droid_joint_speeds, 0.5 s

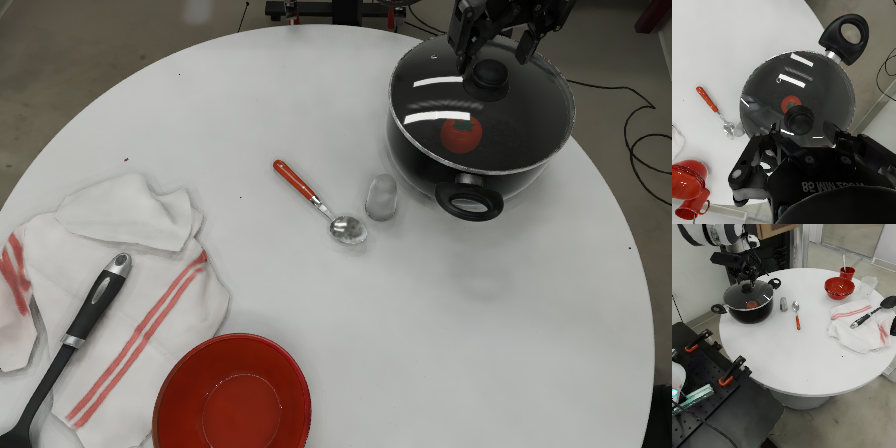R joints -7 24 22 -134 -21 156 17, 490 160 160, 1 2 -100, -27 96 2, 75. Camera 903 -43 549, -45 1 -89, 2 100 0

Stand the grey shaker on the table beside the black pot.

[-0.09, 0.09, -0.14, 0.31, 0.33, -0.30, 0.37, 0.23]
